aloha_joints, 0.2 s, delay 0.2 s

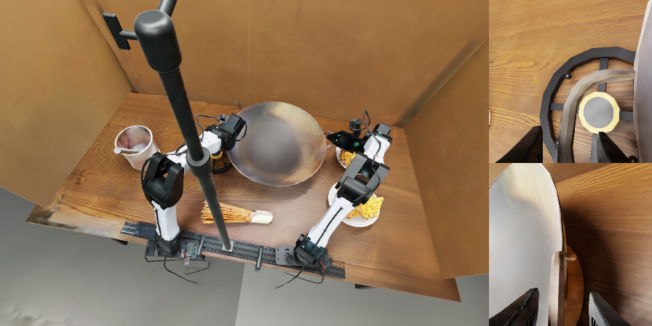R joints -34 125 101 -51 -59 -22, 470 -384 164, 60 63 -50, 19 -71 -68, 33. L joints -30 108 86 -43 -39 -17, 435 113 180, 62 38 -69, 9 -91 -41, 32. Camera -164 -45 984, 51 3 -86, 6 -100 0
[-0.521, 1.877, 1.507, -0.751, -0.685, -0.291, 0.32, -0.586, 2.179, 1.762, -0.897, -1.030, -0.383, 0.33]

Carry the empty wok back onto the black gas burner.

[-0.521, 1.875, 1.511, -0.750, -0.685, -0.296, 0.00, -0.586, 2.181, 1.759, -0.894, -1.032, -0.386, 0.00]
